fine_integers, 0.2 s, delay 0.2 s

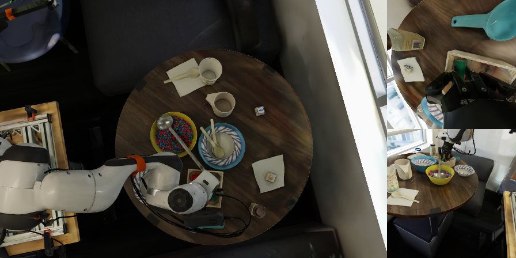R 697 -198 26, 31 -3 -95, -94 9 -32, 30. Camera 644 -132 1347, 2 14 -99, 98 -19 0
69721,-19764,2578,-19491,21543,-3470,2992

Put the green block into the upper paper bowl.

68819,-20051,8547,-19499,21530,-3454,1120
